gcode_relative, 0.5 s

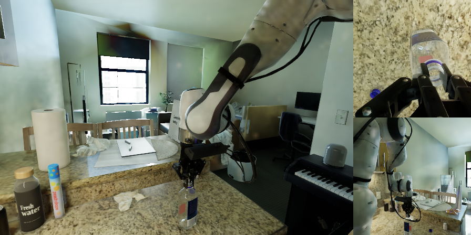R 466 135 178, 0 0 -100, 0 100 0, 22. Camera -15 469 541, 85 -48 -19, -49 -87 3

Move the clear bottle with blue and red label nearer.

G91 G1 X-1.6 Y-0.4 Z-6.9 A0.0 B0.0 C0.0 S0.2
